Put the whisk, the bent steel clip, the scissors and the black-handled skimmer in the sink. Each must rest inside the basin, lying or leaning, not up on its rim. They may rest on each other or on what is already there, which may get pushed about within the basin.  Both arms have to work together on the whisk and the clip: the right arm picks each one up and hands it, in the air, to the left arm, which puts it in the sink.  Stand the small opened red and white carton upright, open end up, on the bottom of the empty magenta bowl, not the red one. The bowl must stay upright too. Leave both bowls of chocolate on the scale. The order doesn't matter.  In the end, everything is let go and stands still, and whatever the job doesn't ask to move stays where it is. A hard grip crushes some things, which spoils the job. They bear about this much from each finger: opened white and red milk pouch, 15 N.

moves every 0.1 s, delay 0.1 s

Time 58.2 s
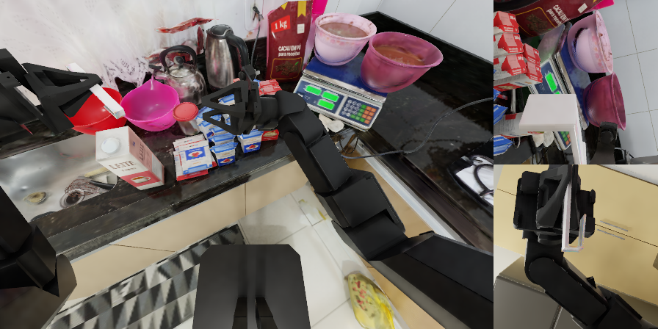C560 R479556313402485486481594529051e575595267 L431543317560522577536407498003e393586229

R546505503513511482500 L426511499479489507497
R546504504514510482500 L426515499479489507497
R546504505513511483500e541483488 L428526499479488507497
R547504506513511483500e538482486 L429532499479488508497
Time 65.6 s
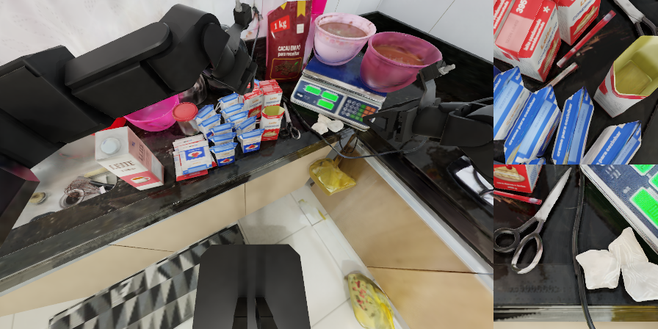C560 R577576329463557573590501544051e638554228 L496567346535580548579502439067e407539298

L515512515501505507500
L502504511501501504500e506490505
L497501509e502490503
L497497505
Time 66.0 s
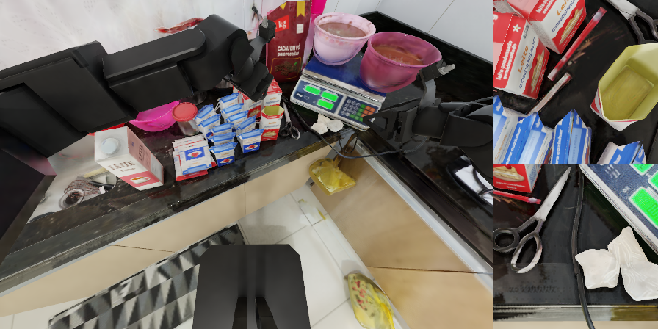C560 R577576329463557573590501544051e638554228 L503572350532583546573510432071e415537303

L498498503
L498500502
L498499503
L498499502
L499498502
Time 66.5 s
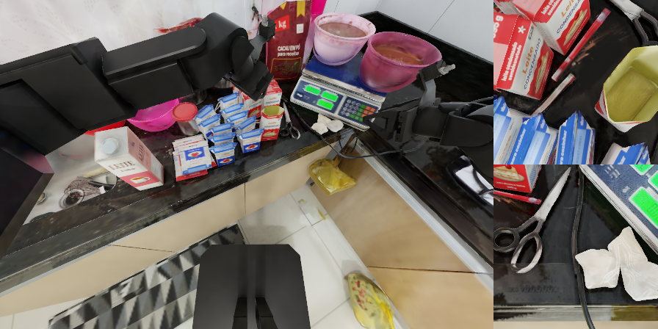C560 R577576329463557573590501544051e638554228 L502572351531583547574510433071e415536303

hold
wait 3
L502502500499503501500
L504504501497506502500
L509510503495512505500
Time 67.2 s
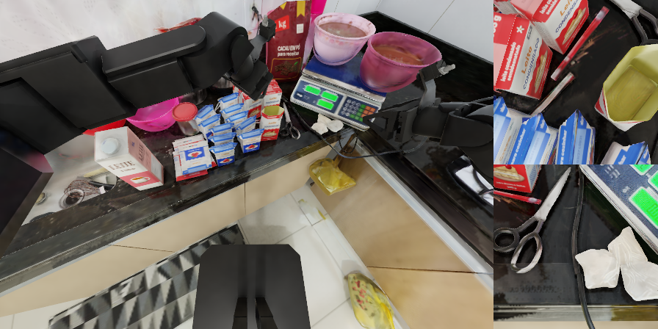C560 R577576329463557573590501544051e638554228 L503572350532584544572509431071e415535303

L513513505494517507500
L514517508493518509500
L513518510493518510500
L513519510492518510500
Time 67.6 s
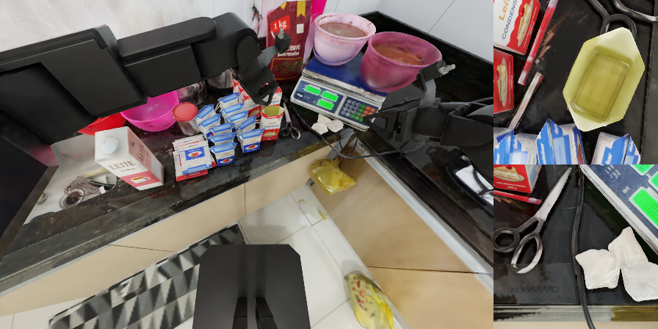C560 R577576329463557573590501544051e638554228 L510579350532591525545508411071e423531307

L514518510492518509500
L513522511493517509500
L512526511493515509500
L507530509496508506500
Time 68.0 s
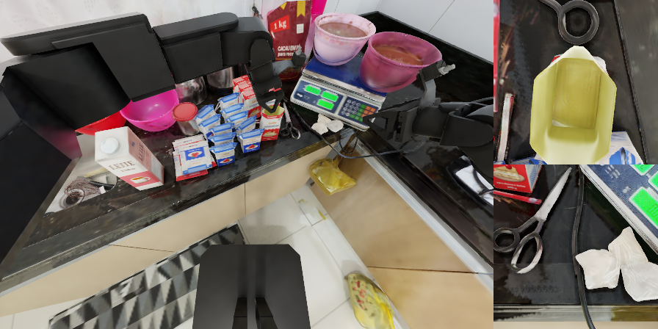C560 R577576329463557573590501544051e638554228 L516586351527596508519502402071e434529311

L503531508498501503500
L498532504
L498536500
L502531495498500501495
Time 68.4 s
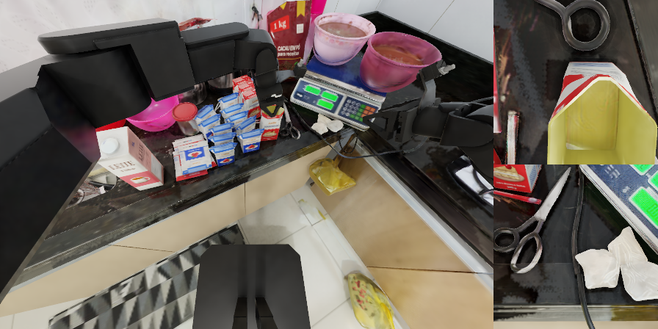C560 R577576329463557573590501544051e638554228 L517595355523597505515502401071e442530312

L502522494499500501495
L501512497499500501495
L500508496499501500495
L500508496499500500495
